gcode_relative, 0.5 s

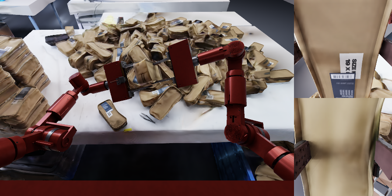R 578 -25 271, 16 86 -48, -70 -24 -67, 66. L 552 3 290, -4 -93 36, -69 -24 -69, 94. Base. Head 0 49. Camera 110 2 653, 66 0 -75, 0 -100 0

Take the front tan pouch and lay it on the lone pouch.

T1 G91 G1 X0.0 Y0.0 Z0.0 A0.0 B0.0 C0.0 S26.3
T2 G91 G1 X-2.6 Y-8.1 Z2.3 A-0.3 B0.1 C-0.5 S94.0
